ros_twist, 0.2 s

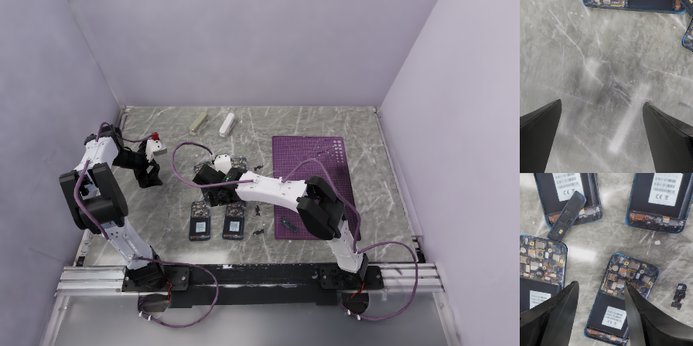R 260 103 72, 54 14 -83, 23 -97 -2, 48. L 348 341 91, 27 -63 -73, -91 -41 1, 86. Camera -181 10 954, 52 -3 -85, -1 -100 3

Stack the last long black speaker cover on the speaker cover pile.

right_twist: {linear: {x: 0.072, y: 0.178, z: -0.031}, angular: {x: -0.03, y: -0.23, z: -0.54}}
right_gripper: {position: 0.047}
left_twist: {linear: {x: 0.000, y: 0.000, z: 0.000}, angular: {x: 0.00, y: 0.00, z: 0.00}}
left_gripper: {position: 0.086}
